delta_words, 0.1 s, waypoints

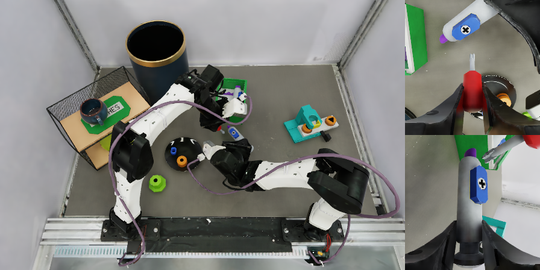R 116 867 440, 0 44 90, 21 -88 43, 32. L 23 806 482, 50 86 -4, -8 0 -100, 22. Camera 965, -3 87 48, 100 3 0

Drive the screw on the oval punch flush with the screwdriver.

R right 1 cw 1 close 32 L left 40 up 10 near 10 tipaway 2 ccw 2 tipright 2 close 22
